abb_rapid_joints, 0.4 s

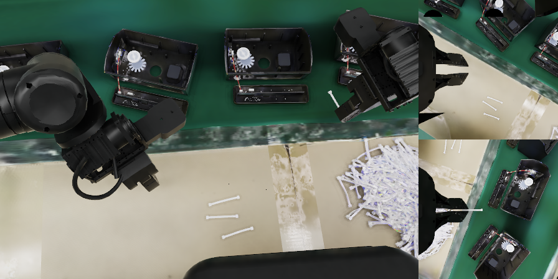R joints -102 -63 115 -109 -145 56 -51, 363 -263 86, 1 0 -100, 34 -94 1, 4. L joints -97 53 -106 -124 131 72 46, 271 162 77, 0 0 -100, -86 -50 0, 20. Camera 149 43 778, 25 -2 -97, -8 -100 0
T_ROB_R: MoveAbsJ [-102.2,-62.8,115.0,-109.4,-145.1,55.6,-51.4], vmax, fine, tool0;
T_ROB_R: g_MoveTo 3.7;
T_ROB_L: MoveAbsJ [-96.8,53.2,-105.7,-124.5,131.1,71.7,46.0], vmax, fine, tool0;
T_ROB_L: g_MoveTo 20.4;

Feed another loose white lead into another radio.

T_ROB_R: MoveAbsJ [-101.5,-66.6,114.6,-105.0,-147.7,54.0,-53.2], vmax, fine, tool0;
T_ROB_R: g_MoveTo 0.0;
T_ROB_L: MoveAbsJ [-94.9,44.6,-105.8,-125.6,130.5,70.6,46.9], vmax, fine, tool0;
T_ROB_L: g_MoveTo 21.2;
